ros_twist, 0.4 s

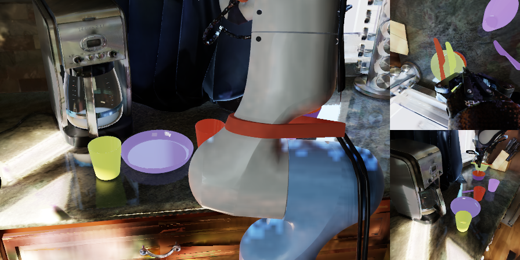R 627 -190 145, 3 -28 -96, -15 95 -28, 2. Camera -485 170 639, 86 -9 -50, -10 -100 0

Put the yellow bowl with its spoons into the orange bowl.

twist: {linear: {x: -0.003, y: 0.004, z: -0.028}, angular: {x: 0.01, y: 0.01, z: 0.00}}
gripper: {position: 0.000}
